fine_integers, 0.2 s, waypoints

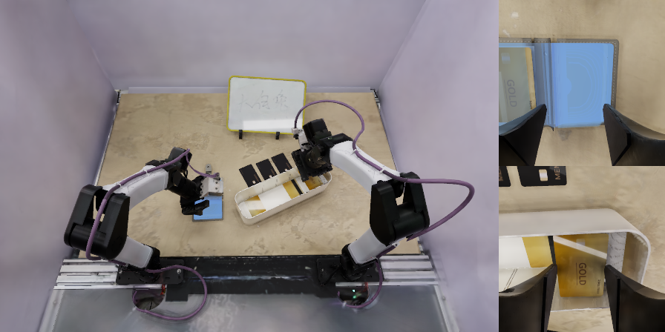R 302 -207 77, 31 8 -95, 37 -93 5, 54. L 217 166 33, -3 -56 -83, -100 -4 6, 63. Camera -159 13 957, 49 -1 -87, -1 -100 1
30248,-20742,7747,-30280,-5907,-5064,5354,21723,16568,3258,19240,-18141,5212,6346

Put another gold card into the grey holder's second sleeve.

30916,-21180,9066,-29744,-6304,-5628,4944,21741,16577,3260,19241,-18141,5213,6380
